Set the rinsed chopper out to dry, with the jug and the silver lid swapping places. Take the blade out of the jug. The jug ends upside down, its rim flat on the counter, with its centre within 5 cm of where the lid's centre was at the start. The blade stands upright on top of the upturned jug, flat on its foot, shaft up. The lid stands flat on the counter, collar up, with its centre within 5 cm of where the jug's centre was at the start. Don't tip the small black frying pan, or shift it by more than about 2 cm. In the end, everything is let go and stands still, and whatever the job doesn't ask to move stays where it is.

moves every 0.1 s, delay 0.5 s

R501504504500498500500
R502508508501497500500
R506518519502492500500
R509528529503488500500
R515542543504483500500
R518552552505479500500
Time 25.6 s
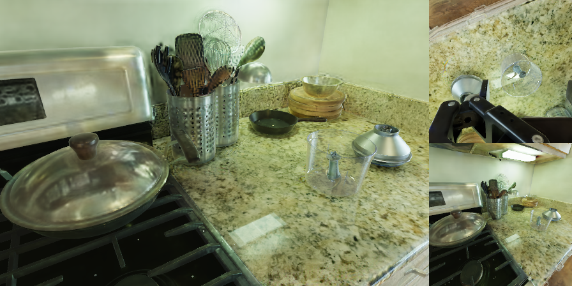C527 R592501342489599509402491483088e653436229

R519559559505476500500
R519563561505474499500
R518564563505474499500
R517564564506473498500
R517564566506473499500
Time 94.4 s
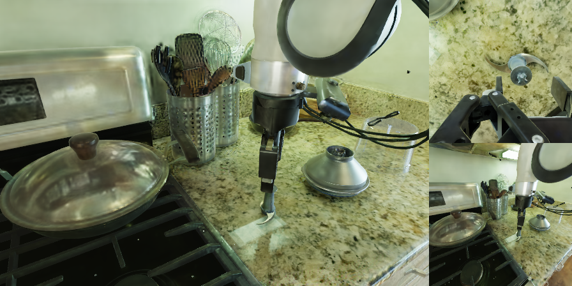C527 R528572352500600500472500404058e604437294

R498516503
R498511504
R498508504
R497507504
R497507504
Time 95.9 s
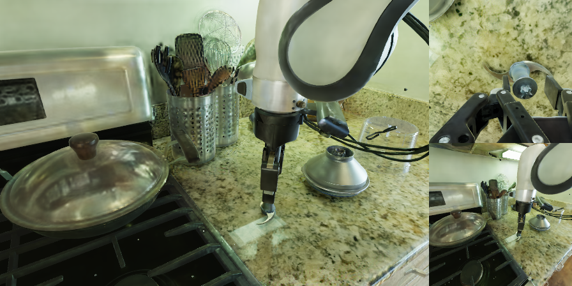C527 R529579352500600499472499404045e602439297

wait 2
R500499500501500500460
R500499500501500500460
R500499499500500500460
R500499499500500500468
R500499498500500500472
R500499498500500500472
R500499498500500500472
hold
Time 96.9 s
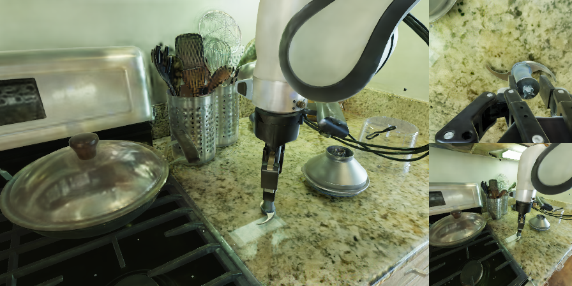C527 R530579353500600500472500404030e602439297

hold
hold
hold
hold
hold
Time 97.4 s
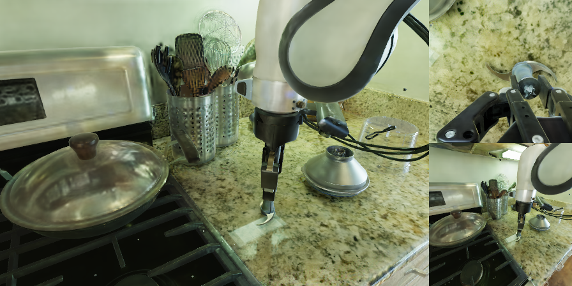C527 R529579352500600500472500404028e602439297

R500495500
R500490500
R502476501
R505463501
R510444503
R514429504
R522426509
R528428513
R541446521497499500490
R551462527497498500490
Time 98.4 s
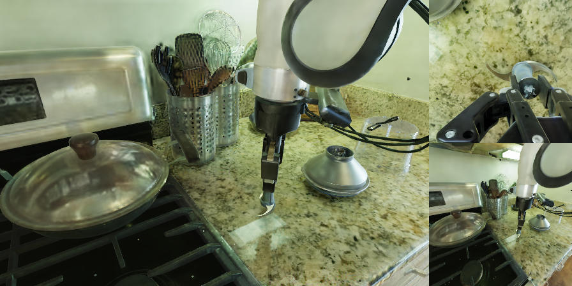C527 R529573353500600501472501404028e605437294

R562481534497498501490
R570494537496497501490
R574500538496497501490
R574501539497497501490
R573500539497497501490
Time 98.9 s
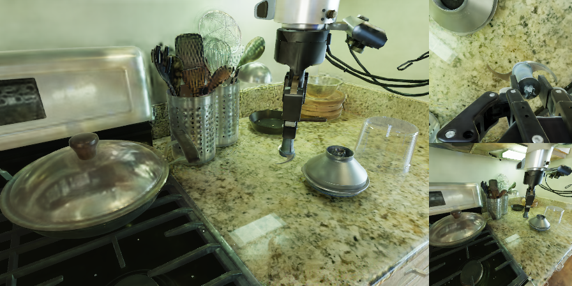C527 R539548359501600503470503405028e617429285

R571499540498497502490
R570499540498497502490
R570499541498497502490
R568499542498497502490
R566500545498497502490
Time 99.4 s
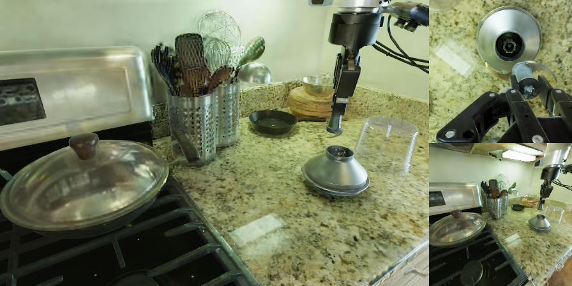C527 R566545375502600502470502405028e625428283

R555504542498497502490
R545510540498497501490
R527516531498497501490
R513520524498497501490
R502521519498497502490
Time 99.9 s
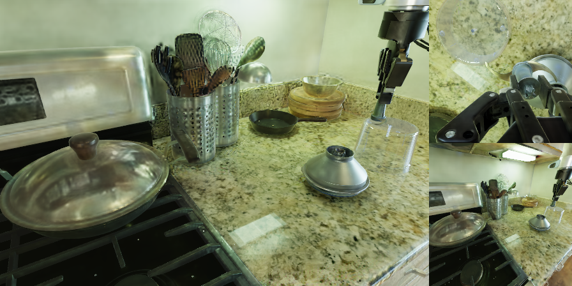C527 R596544389502600502470502405028e630428286

R498519516499497502490
R497516515499497502490
R498513515500497502490
R498509514500497502490
R498507514500497502490
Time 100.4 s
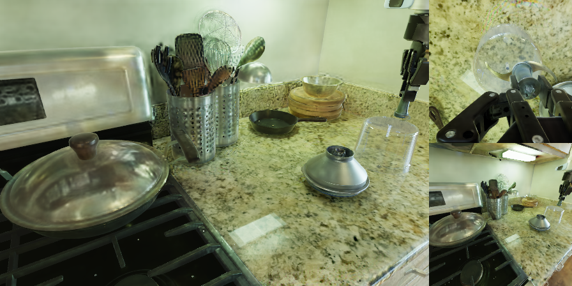C527 R612547397502600501470501405028e631429291

R498506513
R498505513
R498505513
R498504513
R498504512
